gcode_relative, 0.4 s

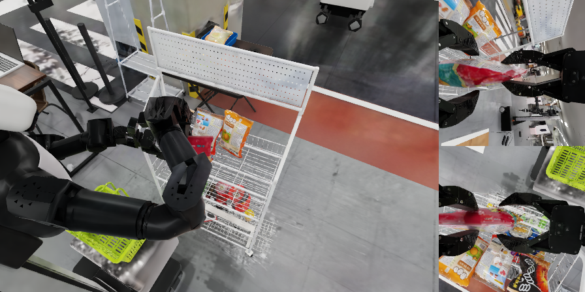R 445 -275 293, 25 0 -97, 88 42 23, 35. L 439 -238 246, 36 -91 -19, -92 -33 -20, 70. Camera -28 -662 1043, 54 29 -79, 47 -88 0

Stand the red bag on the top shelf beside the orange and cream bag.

T1 G91 G1 X0.1 Y-8.4 Z-1.6 A0.0 B0.0 C-0.9 S0.0
T2 G91 G1 X-15.2 Y37.3 Z8.4 A0.0 B-0.4 C-0.2 S79.5
